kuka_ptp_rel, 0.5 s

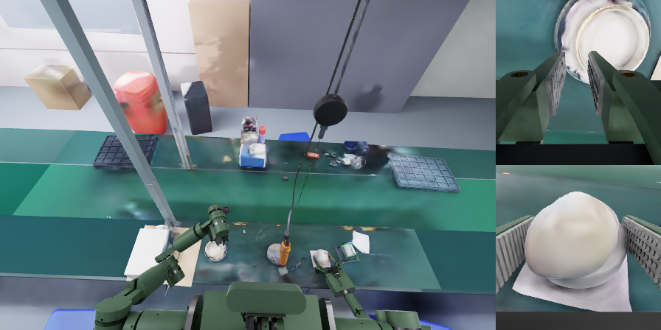R joints 101 -29 4 115 -65 -55 -64, 379 -345 30, 88 24 -42, 26 -97 0, 73. L joints -127 -98 144 -97 -29 122 108, 407 179 75, 0 1 -100, -9 100 1, 21. Camera -48 38 1249, 64 1 -77, 3 -100 1

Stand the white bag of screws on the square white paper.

R: PTP_REL {A1 0.10, A2 -0.57, A3 -0.31, A4 -1.61, A5 -0.77, A6 0.26, A7 1.20}
R: GRIP(85.2)
L: PTP_REL {A1 0.57, A2 -0.82, A3 -0.68, A4 0.02, A5 1.25, A6 0.72, A7 0.78}
L: GRIP(22.5)
